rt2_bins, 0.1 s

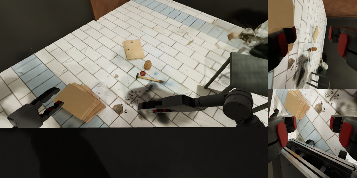R 426 -93 377, 21 62 -76, 7 -78 -62, 106. L 549 533 306, 87 -32 -37, 33 -18 93, 106. Base. Camera 136 -2 1111, 51 0 -86, -1 -100 0

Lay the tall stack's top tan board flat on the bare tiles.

0 128 128 128 128 128 128 0 128 128 128 128 128 128 0 128 131 127
